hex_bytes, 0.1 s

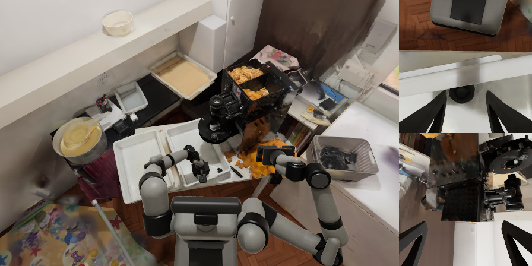R 270 763 417, 5 63 77, -100 2 5, 89. L -20 1278 507, 3 97 -24, -99 -1 -17, 47. Camera 1324, -2 84 54, 100 2 0

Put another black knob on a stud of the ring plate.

80080080080080080001F7EA80182A80080080076F
